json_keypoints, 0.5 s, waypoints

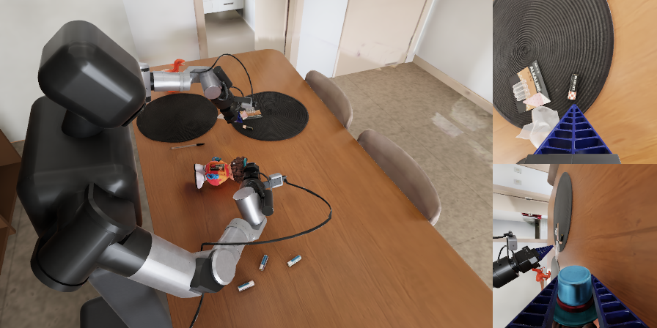R 455 169 69, 44 83 -34, 1 -38 -92, 46. L 518 476 57, 50 6 -86, -48 -81 -34, 0. Camera 147 -581 931, 24 65 -72, 93 -36 -1
{"right": {"points": [403.0, 69.3, 109.6, 454.8, 182.0, 99.2, 455.6, 156.7, 38.4]}, "left": {"points": [457.6, 468.5, 160.3, 513.3, 467.7, 53.6, 522.9, 483.9, 60.3]}}

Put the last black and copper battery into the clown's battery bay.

{"right": {"points": [403.1, 69.3, 109.6, 455.0, 180.3, 95.3, 455.7, 158.3, 42.3]}, "left": {"points": [493.0, 456.2, 140.5, 544.3, 447.2, 30.4, 563.9, 481.5, 44.8]}}
